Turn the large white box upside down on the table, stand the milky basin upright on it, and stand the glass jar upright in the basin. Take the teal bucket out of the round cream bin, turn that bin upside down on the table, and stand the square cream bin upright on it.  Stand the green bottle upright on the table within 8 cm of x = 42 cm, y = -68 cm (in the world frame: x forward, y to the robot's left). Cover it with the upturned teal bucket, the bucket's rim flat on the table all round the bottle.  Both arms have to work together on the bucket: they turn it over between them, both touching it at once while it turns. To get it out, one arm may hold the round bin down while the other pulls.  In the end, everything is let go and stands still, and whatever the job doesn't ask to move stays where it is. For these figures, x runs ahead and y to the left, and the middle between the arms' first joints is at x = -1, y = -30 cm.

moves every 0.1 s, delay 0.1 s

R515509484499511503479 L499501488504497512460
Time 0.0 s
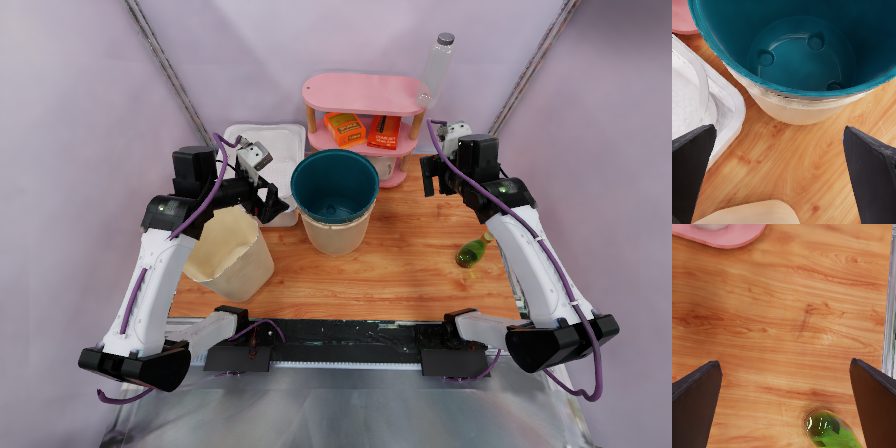C559 R571639368502555583597478512086 L464632351567545559565502424085

R531518467499523507479 L498501476508494524460
R548523446499534508485 L497500464513495536471
R559518433501541508500 L490496461517496542500
R562519432504545508500 L479494466519498546500
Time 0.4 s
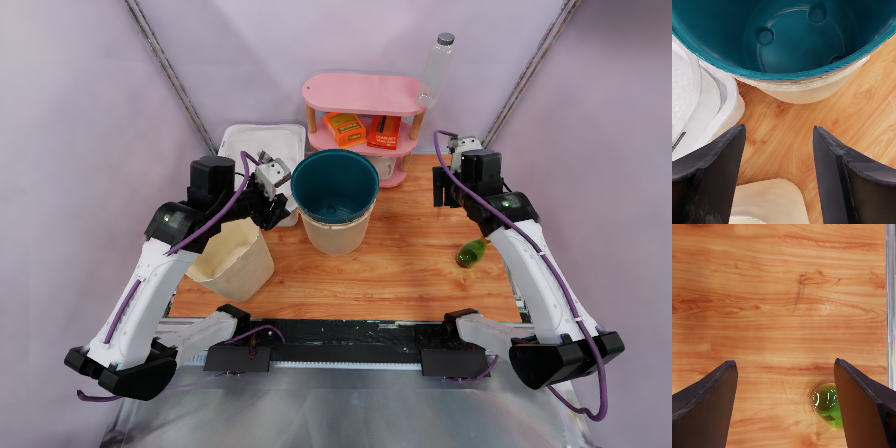C559 R580646356516558580598484491065 L469635339556557559558524422045

R562528434505548508500 L473495471518500549500
R556541445504547509500 L464498473512501540500
R550545456505545510500 L456500473506502531500
R534531474505532507500 L447499478495491508500
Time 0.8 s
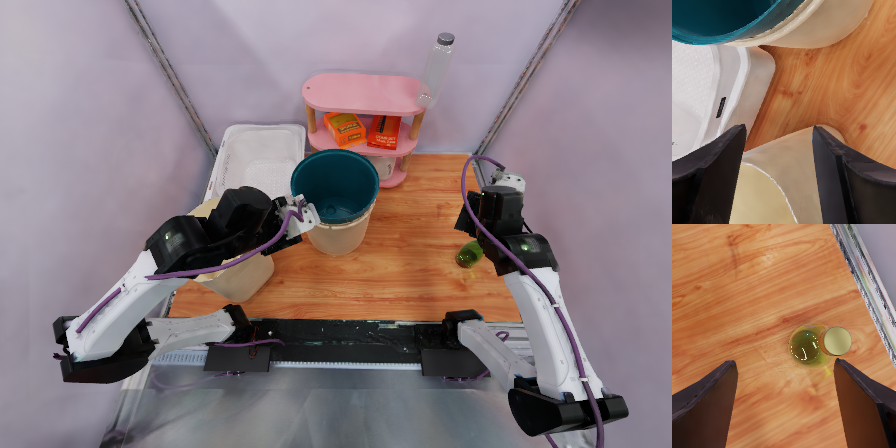C559 R597655338544557570587495450065 L466637328537570561535551421045

R520515487504520504500 L447495479488484489500
R509501497504511501500 L453491481485477474500
R506498499503507500500 L465491479483475466500
R505498499502505499500 L481493477482478464500
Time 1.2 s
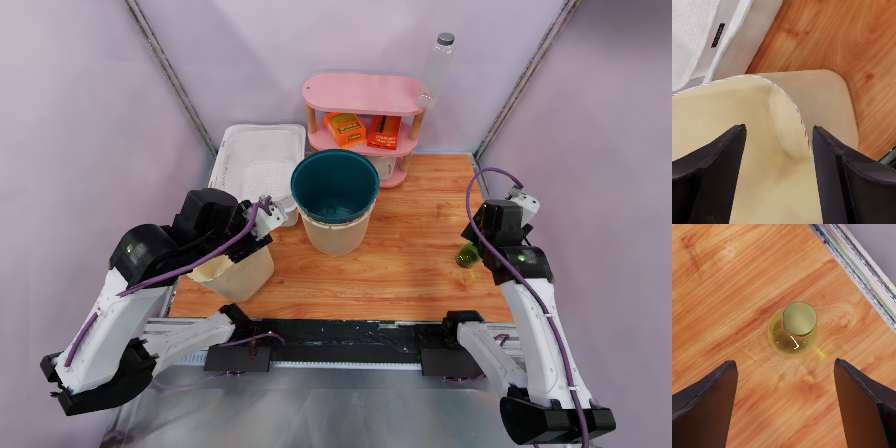C559 R601660335551557564578500438065 L445637324528572563561537430045

R505499499501504499500 L491493478483481464500
R504499499501503498500 L505493483488492472500
R503499499 L515492487494502481500
L522492491499511489500
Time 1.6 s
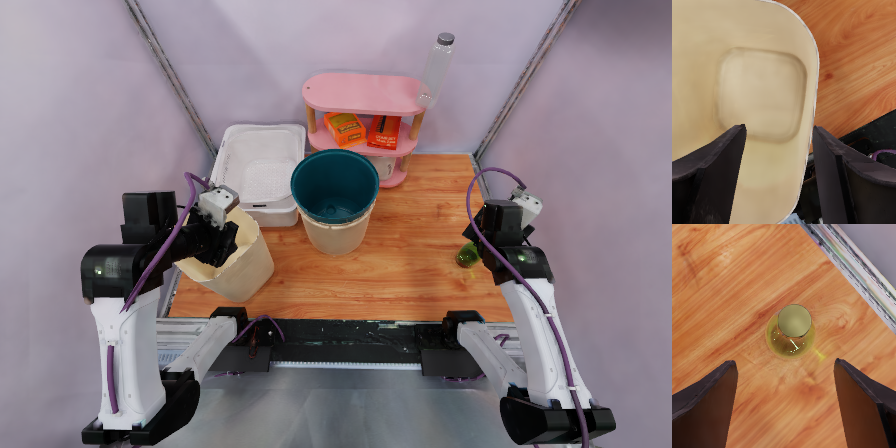C559 R602659335554556563576500435065 L439638319531573561584509447045

L517490495501509494500
L511490497502507496500
R499501500 L509490498503505497500
R498501500 L506492499502503498500
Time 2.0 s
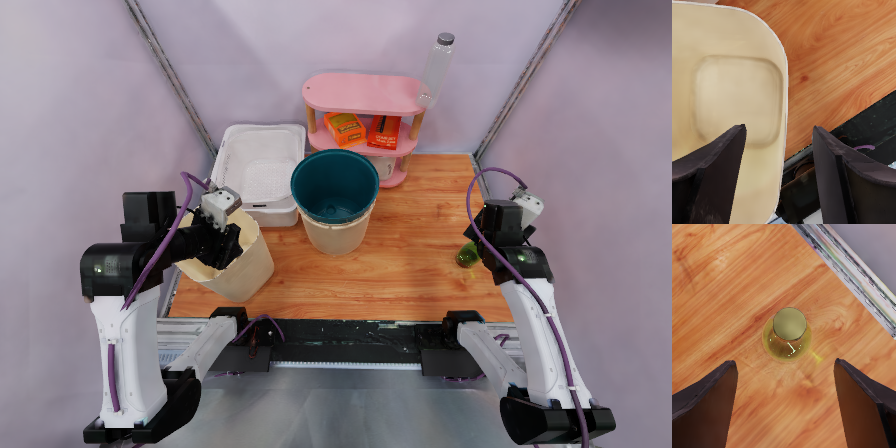C559 R602659335555556563576499435065 L442636318539571559581505441045

L503496500
L501497500
hold
hold
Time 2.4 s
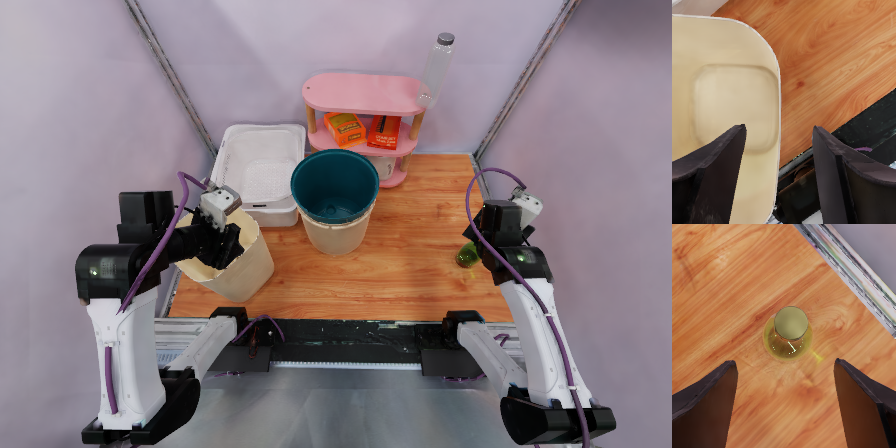C559 R602659335554556563576499435065 L443635318540570559580505440045

hold
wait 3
R506510503 L497510499500501500500
R512520506 L495519498500503500500
R518529513 L495531498500503500500
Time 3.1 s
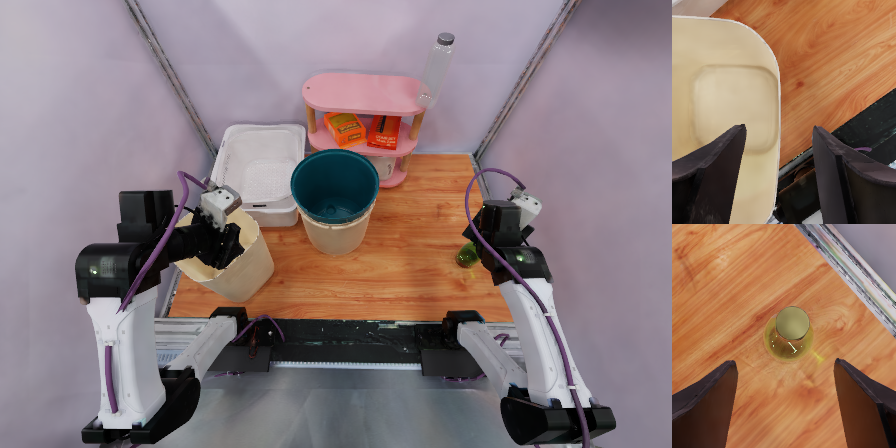C559 R603662335555556562576499435065 L442636318540570559580505440045

R520530520 L497540499499504500500
R516523525503497501500 L501541501501505500500
R512518527503496501500 L501539505503505500500
R506508522504495500500 L500533507504503500500
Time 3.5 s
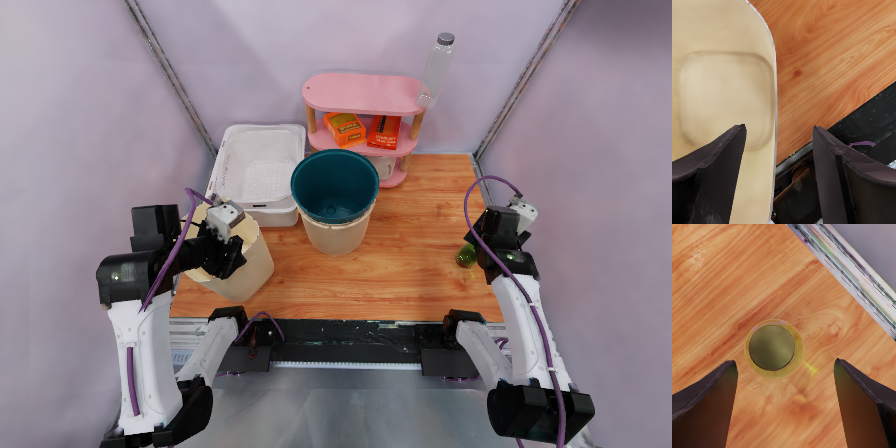C559 R609673339556558559574497433065 L442649316541572556579503439045

R503500516504496500500 L499528509504502500500
R501495510504497500500 L499516509504502500500
R501494506503498500500 L500509508504501500500
R501495504502498500460 L500504507503501500460
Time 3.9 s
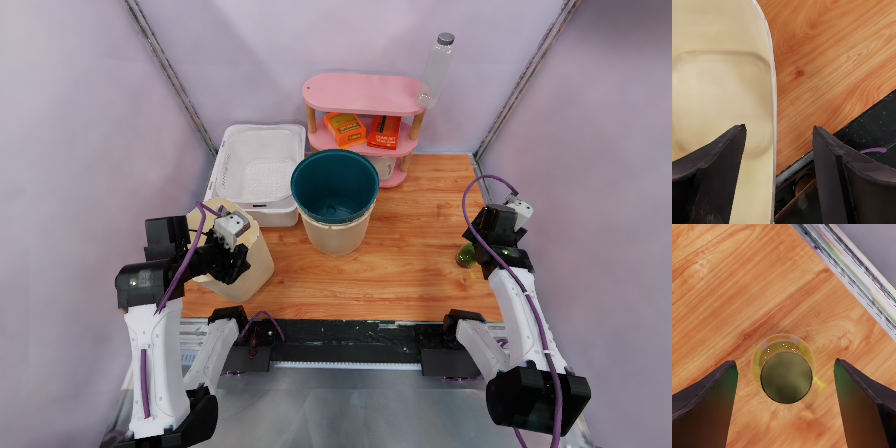C559 R609674342555557561575498434065 L441654317541571557578504438045

R501496503501498501460 L501505505502501499460
R501497502501499501460 L500506504501501499468
R500497502501499501471 L500506503
R499497502501499500472 L500506503
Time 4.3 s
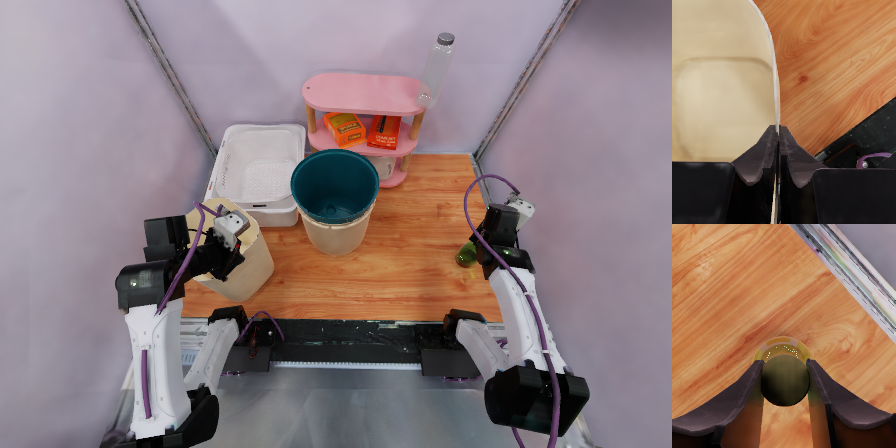C559 R610674342554557562576499435028 L441654317542569558578505438002

R499497502501499500472 L500506502
R499497502 L500506502
R500490502 L499498501
R500482501 L498490500
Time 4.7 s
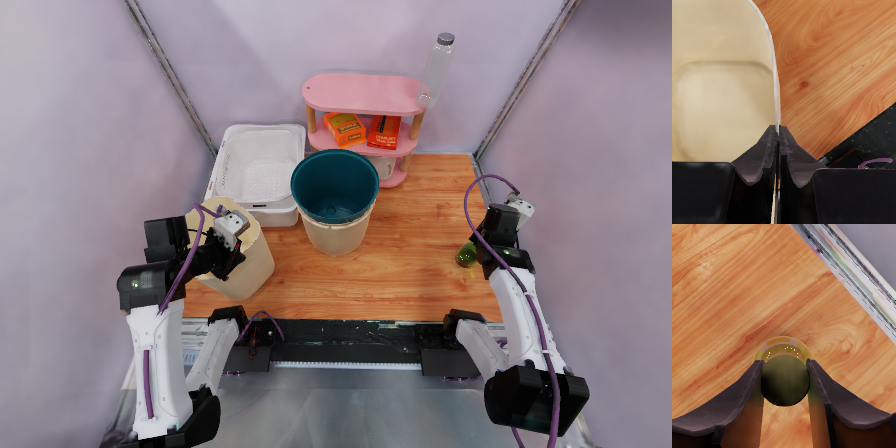C559 R610674342554557562576499435028 L442654318543568559578505437002

R500475501 L498483499
R501468502 L498476498
R504469505504502498490 L499478496
R505470508507502497490 L499481495
